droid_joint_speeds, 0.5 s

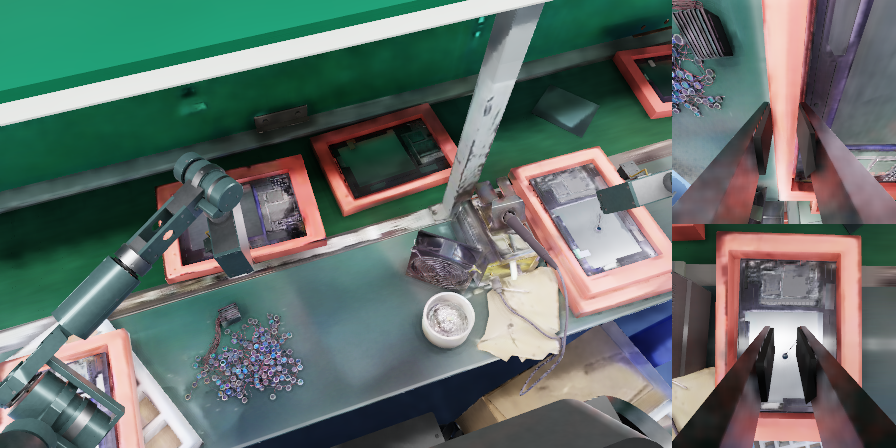R joints -108 42 135 -117 60 98 -6, 414 -613 125, 41 0 -91, 1 -100 0, 17. L joints -137 -98 149 -67 -40 93 -145, 533 77 85, -1 -12 -99, 100 -4 0, 18. Camera 63 51 950, 48 -16 -86, -31 -95 0

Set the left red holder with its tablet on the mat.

[0.00, 0.00, 0.00, 0.00, 0.00, 0.00, 0.00, 0.79, 0.07, 0.08, 0.02, -0.27, -0.06, 0.17, 0.50, 1.00]
